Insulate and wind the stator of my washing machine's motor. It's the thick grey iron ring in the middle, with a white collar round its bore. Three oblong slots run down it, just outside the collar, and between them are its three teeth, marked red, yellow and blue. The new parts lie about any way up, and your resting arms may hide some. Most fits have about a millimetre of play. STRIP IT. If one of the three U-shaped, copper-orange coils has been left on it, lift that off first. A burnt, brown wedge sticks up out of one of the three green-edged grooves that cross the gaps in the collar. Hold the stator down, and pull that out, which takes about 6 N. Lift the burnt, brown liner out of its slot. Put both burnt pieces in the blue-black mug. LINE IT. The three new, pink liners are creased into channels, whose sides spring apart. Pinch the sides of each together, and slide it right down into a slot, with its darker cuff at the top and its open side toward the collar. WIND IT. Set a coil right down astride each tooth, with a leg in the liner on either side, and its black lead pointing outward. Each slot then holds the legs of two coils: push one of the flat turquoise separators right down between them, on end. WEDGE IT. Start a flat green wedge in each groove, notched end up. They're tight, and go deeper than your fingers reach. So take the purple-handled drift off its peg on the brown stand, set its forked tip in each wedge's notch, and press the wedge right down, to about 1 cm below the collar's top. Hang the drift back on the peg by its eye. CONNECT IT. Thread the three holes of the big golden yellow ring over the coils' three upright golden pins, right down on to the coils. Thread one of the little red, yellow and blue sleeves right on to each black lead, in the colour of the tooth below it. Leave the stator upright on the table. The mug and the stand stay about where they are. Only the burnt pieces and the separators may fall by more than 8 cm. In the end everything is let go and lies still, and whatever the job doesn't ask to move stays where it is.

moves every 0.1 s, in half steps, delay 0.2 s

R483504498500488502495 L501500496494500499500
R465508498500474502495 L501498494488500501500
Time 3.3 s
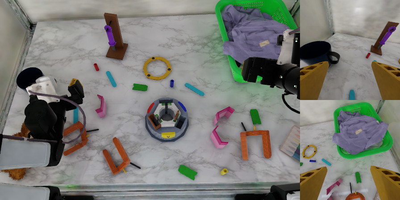C563 R576628340502572570599507490093 L420647345483520596598490519093

R428516492505448503485 L534496478481506498493
R399518491509426504487 L566490466477514497493
R378514489516412507480 L601490458476522495487
R371504491525408509486 L612494453474524496491
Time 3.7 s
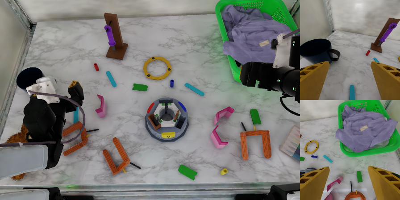C563 R570633338490574566599509505077 L425646342488526596598491515087

R371498493531408511480 L617498454475526498487
R371500491534408513487 L617494454476526502491
R371502491536408514480 L615490455478526503486
R373506491539408516486 L615484455482526504490
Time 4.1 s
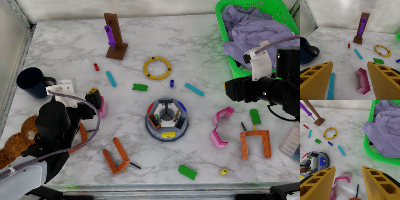C563 R553638335460570559588512545050 L447644334508535593599490495070

R374506486541408519480 L613480455485524506486
R375502484546408520487 L613478457485522506491
R377502483547410524480 L614476459487520507487
R379502481547412526486 L614482461488518511490
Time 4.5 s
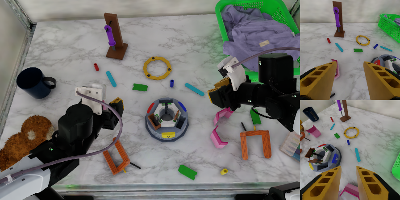C563 R536645333433561544562512578024 L469641326527544586596491474053

R393516482541424525483 L614488459489514515486
R406526483532436523490 L614486461491512514491
R437526486523456519500 L618478462494512512487
R462524488516472515500 L623472463498512509490
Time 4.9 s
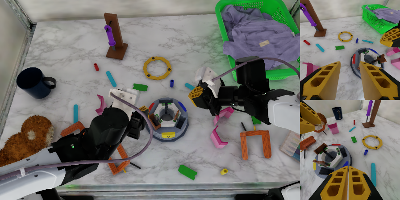C563 R520653331416550523529506595000 L492640318537551577591495459036

R480504492515482511500 L603486474500506508490
R486494491512486509500 L583502485500502508495
R488490493510488508500 L540522503499496506500
R488492491508490506500 L516528515501492506500
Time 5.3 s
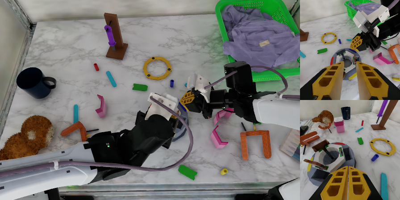C563 R517657331413546518522503598000 L512639312543554572586498450023

R489494490505490505500 L502512516504492501500
R489496490503490505500 L503496514505492497500
R492498492503492503500 L503486512507492494500
R494498493501494504500 L503486512507492494500
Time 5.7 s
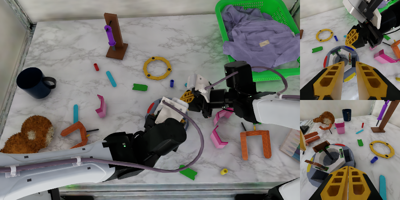C563 R516656330412544517519501598000 L513644312540558571586501450023

R497498497 L503486512507492494500
L503486514504494493500
L502488510505494495500
L504492507
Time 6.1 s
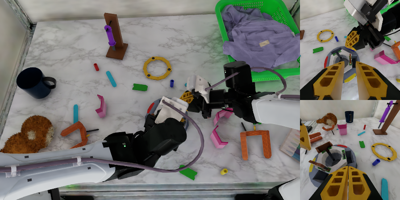C563 R515655329411542515516501599000 L513643312540556572587501451023

L503496503
L503496503
L502496501
L502496500
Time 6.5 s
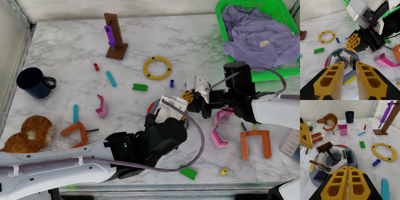C563 R515655329411542514516501599000 L513643313539555574588501453023

L502496500
L502496500
L502496500
L502496500
L502496500
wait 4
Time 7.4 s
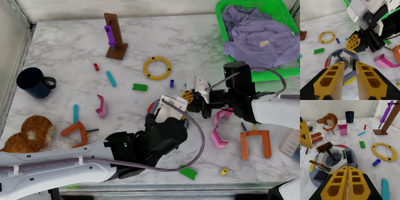C563 R515655329411542514516501599000 L514643313539554574588501453023

hold
R498506500 L507508503501502496500
R499510502502502500500 L514516507503504493500
R499514504 L514530509501504494500
R499516504 L512548507
R499516504 L501558506497504505500
R499518504 L495564505496504507500
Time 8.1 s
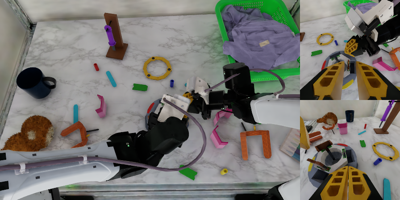C563 R516657329411543514516501599000 L516642315541551575588498453023

R500518502 L492550502496504507500
R500522500500502498500 L491538498495506505500
R501522498 L491528496497506505500
R503522497495502495500 L491528496497506505500
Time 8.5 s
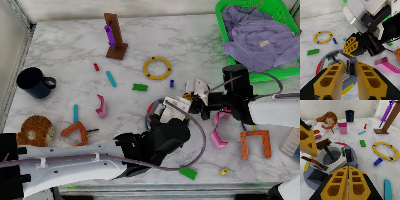C563 R515659330410541515516498599000 L517648316541552575589498454023

R505522497492504494500 L489528496496506507500
R505524495492504494500 L489528496496506507500
R505522495492504494500 L491524496497504507500
R505522495492504494500 L495518495497504505500
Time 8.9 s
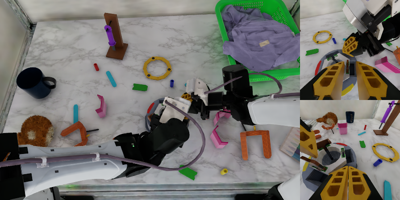C563 R515659330410540515515498599000 L517648316541552575588497453023

R505522497492504494500 L499510496
R505522497492504494500
R505522497492504494500
R505522497492504494500
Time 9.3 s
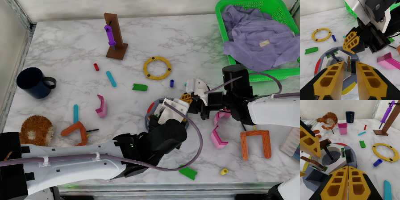C563 R515659330410540515515498599000 L516651315542554573587499451023

R505522495492504494500
R505522497492504494500
R505522497492504494500
R505522497492504494500 L498500500500498500477
R505522495492504494500 L498500500500498500477
R505522497492504494500 L498500500500498500493
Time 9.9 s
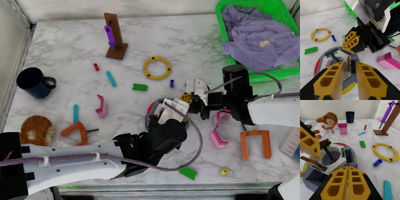C563 R515659330410540515515498599000 L516651315542555573587499451015

R505522495492504494500
R505522495492504494500
R505522497492504494500
R505522495492504494500
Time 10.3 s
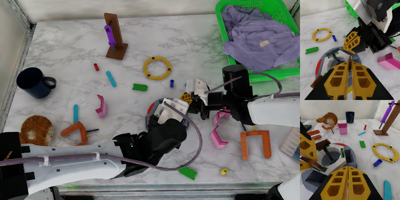C563 R515659330410540515515498599000 L515651315541554573588499452004

R505522495492504494500
R505522497492504494500
R505522497492504494500
R505522495492504494500
R505522495492504494500
R505522495492504494500
R505522495494504493500
R505522495494504493500
R505522495492504494500
R505522495492504494500
R505520495492502494500
R505520495492502494500
R505520495492502494500 L498494500500500502497
R505520495495502495500 L496488499499500504497
R505520495495502495500 L496478499
R505520495493502496500 L496470499
R505520495492502494500 L496460499
R505520495494504493500 L496450499
R507520496494504493500 L496440499
R507520496494504493500 L498430500
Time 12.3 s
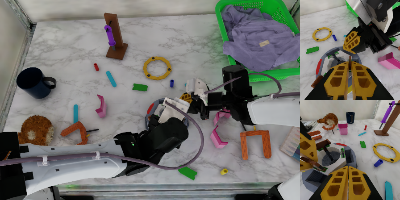C563 R514659330409539514515499599000 L515651315539557572588501452004

R508520498494504493500 L500420502504500493497
R508520500496504493500 L503410503507500488497
R511520502496506493500 L503412505509500488497
R511520504498506492500 L506416507509500486497
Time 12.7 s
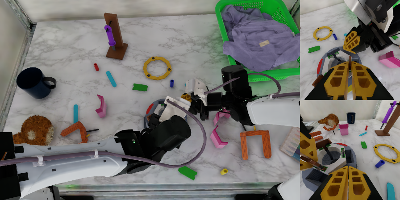C563 R514659329409539513514500599000 L515650315537560571587503451004

R511520504498506492500 L506420509511498485497
R509520502498506492500 L508420508511498485497
R509520502498506492500 L508420508511500485497
R509520502498506492500 L506422509511498485497
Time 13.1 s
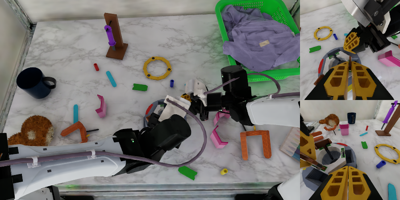C563 R514659329409539512513500599000 L515649315537561570587503451004

R511520504498506492500 L506426509511498485497
R509518504498506492500 L509442510511498485497
R509518502496506493500 L508480508507498494497
R509518502496504493500 L500518502
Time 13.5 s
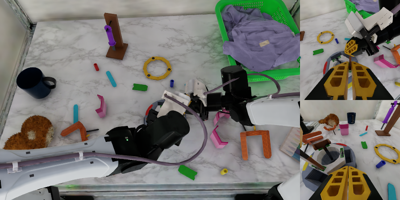C563 R514659329409539513514500599000 L516637315541554573588498452004

R511518502496506493500 L498532499498502509497
R509518502496506493500 L498532499498502509497
R509518502496504493500 L498532499498502509497
R509518502496504493500 L497530497496502507497
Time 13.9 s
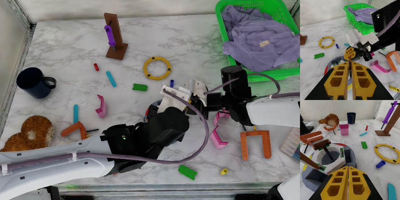C563 R514659329409539513514500599000 L516635316542552574588497452004

R509518502496506493500 L495524495497500505497
R509518502496504493500 L495514497
R509518502496504493500 L497508497
R509518502496506493500
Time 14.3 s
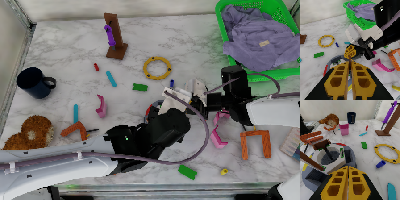C563 R514659329409539513514500599000 L516639316541554574588499452004

R509518502496504493500
R509518502496504493500
R509518502496504493500 L488494503499498502497
R509518502496504493500 L477486505
R509518502496504493500 L434480517499488502497
R509518502496504493500 L392474529499480502497
R509518502496504493500 L357468539497472503497
R509518502496504493500 L349466541497468503497
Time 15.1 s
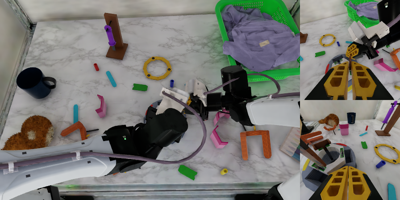C563 R514659329409539513514500599000 L509638318537554575590500456004

R509518502496504493500 L352472536497468505497
R509518502496504493500 L353484532496466507497
R509518502496504493500 L353488530494464508497
R509518502496504493500 L353486530493462506497
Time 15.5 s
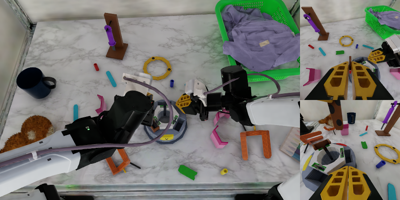C563 R514659329409539513514500599000 L487632327522553582597498475004

R509518502496504493500 L353482530495460503497
R508518500496504493500 L355482530495460503497
R509518502496504493500 L358486527495458503497
R509518502496504493500 L360488526495458503497
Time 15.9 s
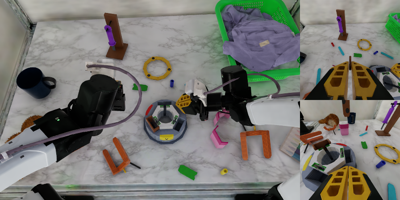C563 R514659329409539513514500599000 L463629336502552585600498499004

R509518502496504493500 L363490528496458501497
R509518502496504493500 L363486530500458500497
R509518502496504493500 L366488533501458498497
R509518502496504493500 L369490539501460498497
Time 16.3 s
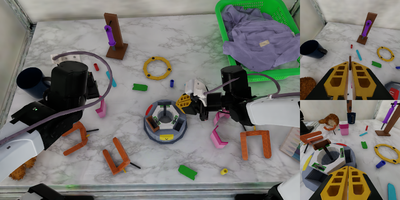C563 R514659329409539513514500599000 L439630341479554582597499526004

R509518502496504493500 L373488546504462499497
R509518502496504493500 L376476551508462498497
R508518500496504493500 L377470555512464497497
R509518502496506493500 L374470558512466497497
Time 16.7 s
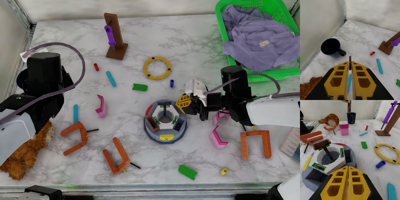C563 R514659329409539513514500599000 L416634346458557570587503550004

R509518502496504493500 L379476555512470499497
R509518502496504493500 L387482553512474499497
R509518502496506493500 L434502542512486499497
R509518502496504493500 L469520534514496499497
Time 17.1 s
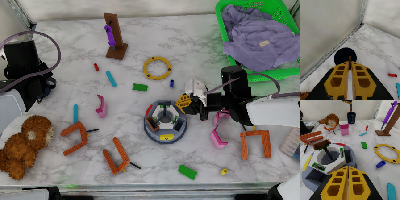C563 R514659329409539513514500599000 L394636352443556560574503568004

R509518502496504493500 L497530521510504500497
R509518502496504493500 L504542509504504499497
R509518502496504493500 L503528505
R509518502496504493500 L504508507
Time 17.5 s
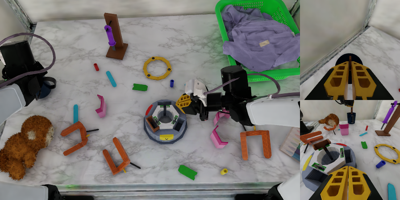C563 R514659329409539513514500599000 L390641354441555559571501570004

R508518500496504493500 L502492510506504499515
R508518500496504493500 L504490509506504499515
R509518502496504493500 L504494507504504499511
R509518502496506493500 L503496505
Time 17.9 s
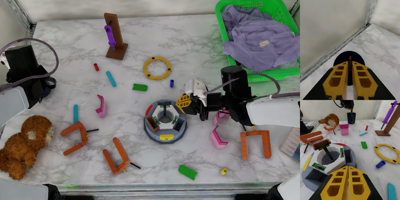C563 R514659329409539513514500599000 L390644355441555559571501570016

R509518502496504493500 L505498503
R509518502496504493500
R509518502496504493500
R508518500496504493500
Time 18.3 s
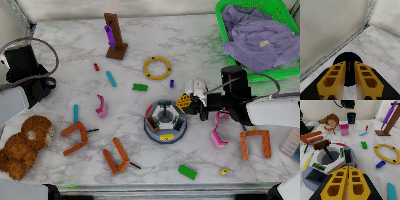C563 R514659329409539513514500599000 L390643355442554560572500569017

R509518502496504493500
R509518502496504493500
R509518502496504493500
R509518502496504493500
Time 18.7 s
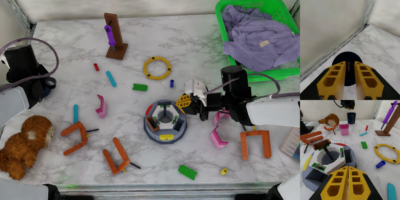C563 R514659329409539513514500599000 L391644355442555561572500569017

R509518502496504493500
R509518502496504493500
R509518502496504493500
R509518502496504493500
R509518502496504493500
R509518502496504493500
R509518502496504493500
R509518502496504493500 L501488496496500499500
R508518500496504493500 L504478491494502499500
R509518502496504493500 L546478477487520499500
R509518502496504493500 L586478465483540498500
R509518502496504493500 L622492451479556497509
R509518502496504493500 L644516438472566496509
R509518502496504493500 L646536429467570498510
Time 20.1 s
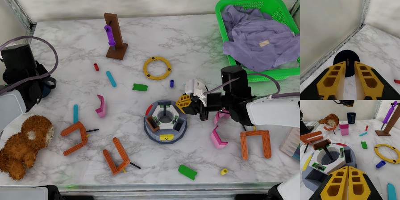C563 R514659329409539513514500599000 L399637352451555568581500559021

R509518502496504493500 L643540426465570498506
R509518502496504493500 L643536426469572499508
R509518502496504493500 L645532425471574501505
R509518502496504493500 L642532424472576502508
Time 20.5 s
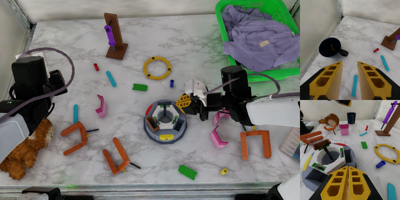C563 R514659329409539513514500599000 L422638342477562575596504527032

R509518502496504493500 L642532424474576504506
R509518502496504493500 L640530422476578503508
R509518502496504493500 L640530420476578503505
R509518502496504493500 L637526419479578505508
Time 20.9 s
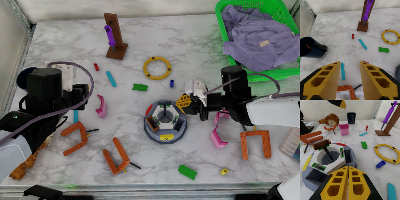C563 R514659329409539513514500599000 L445639333505566575599505488042

R509518502496504493500 L637522419481578505506
R509518502496504493500 L637518419482580504508
R509518502496506493500 L636514421482578504506
R509518502496504493500 L635512427484574504508
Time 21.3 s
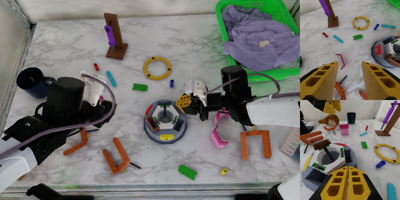C563 R514659329409539513514500599000 L464641323529571565589505454050

R509518502496504493500 L636506433486572501505
R509518502496504493500 L618508450490558500505
R508518500496504493500 L603512466493546497500
R509518502496504493500 L568522482495528497500
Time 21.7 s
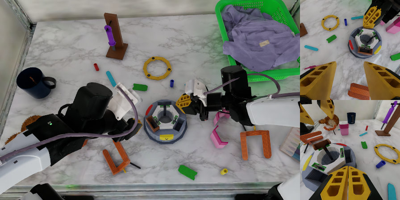C563 R514659329409539513514500599000 L486645311550576542563502422060

R509518502496504493500 L546528493497518497500
R509518502496504493500 L531514499499510496500
R509518502496504493500 L522510497497508497500
R509518502496504493500 L517510492496506499500
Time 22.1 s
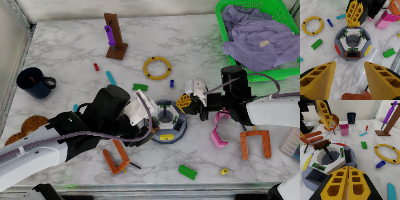C563 R514659329409539513514500599000 L492648309553577536555501417061

R508518500496504493500 L514510491496506499500
R509518502496504493500 L512512491496506499500
R509518502496504493500 L512512491496506499500
R509518502496504493500 L510512491496504501500
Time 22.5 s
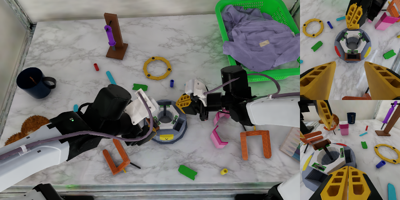C563 R514659329409539513514500599000 L493648310554576536554501416061

R509518502496504493500 L506508492
R509518502496504493500 L503504495
R509518502496504493500
R509518502496506493500
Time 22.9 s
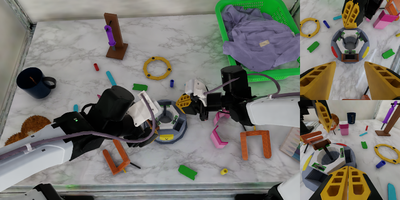C563 R514659329409539513514500599000 L494650308555576534553500415061

R509518502496504493500
R509518502496504493500
R509518502496506493500
R509518502496504493500
R509518502496504493500 L503506505501500498500
R509518502496506493500 L509512510503498495500
R509518502496504493500 L511522510
R509518502496504493500 L511526510
R509518502496506493500 L510526508500498500500
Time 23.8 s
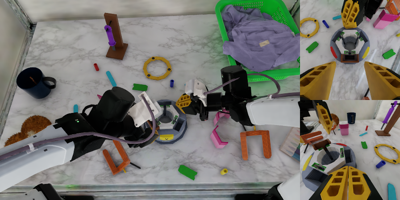C563 R514659329409539513514500599000 L495652309555576534553500415061

R509518502496504493500 L508524506
R509518502496504493500 L505514505
R509518502496506493500 L503506503
R509518502496504493500 L503498505
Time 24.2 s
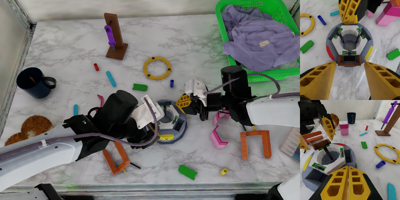C563 R514659329409539513514500599000 L495657309555577533552500415061

R509518502496504493500 L503496505
R509518502496506493500 L501498504
R509518502496504493500 L499500504
R509518502496504493500
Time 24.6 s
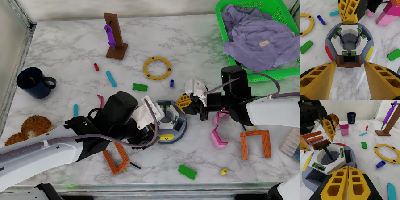C563 R514659329409539513514500599000 L496657309555576534552500415061

R509518502496506493500
R509518502496504493500
R509518502496504493500
R509518502496506493500
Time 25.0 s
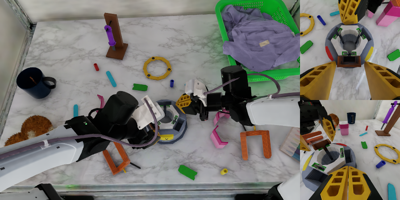C563 R514659329409539513514500599000 L496657309555576534553500415061

R509518502496506493500
R509518502496504493500
R509518502496506493500 L499498502498500500460
R509518502496506493500 L500500502498500500460
R509518502496504493500 L500498500498500500460
R511518502496506493500 L502498500498502500460
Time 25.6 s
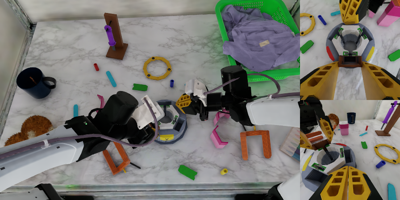C563 R514659329409539513514499599000 L496657309555576535553500415045

R509518502496506493500 L502498500498502500460
R508518500496504493500
R509518502496504493500
R509518502496506493500
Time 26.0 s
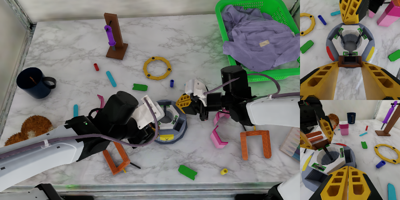C563 R514659329409539513514499599000 L496657310555576534553500415045

R509518502496504493500
R509518502496504493500
R509518502496506493500
R508518500496504493500
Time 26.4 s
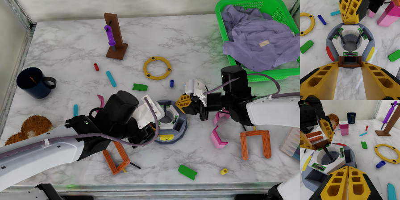C563 R514659329409539513514499599000 L496657310555577534553500415045

R509518502496504493500
R509518502496506493500
R508518500496504493500
R509518502496504493500
